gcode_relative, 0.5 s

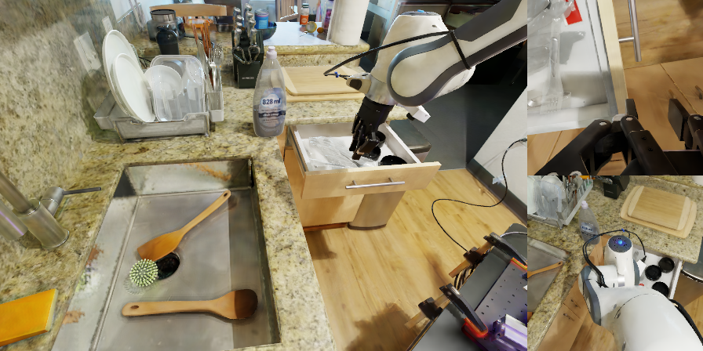R 569 52 59, 7 7 -100, -79 62 -1, 36. Camera 263 614 504, 58 -44 -68, -59 -80 2

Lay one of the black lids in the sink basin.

G91 G1 X7.6 Y-145.2 Z-0.3 A-2.1 B1.7 C-0.2 S36.1
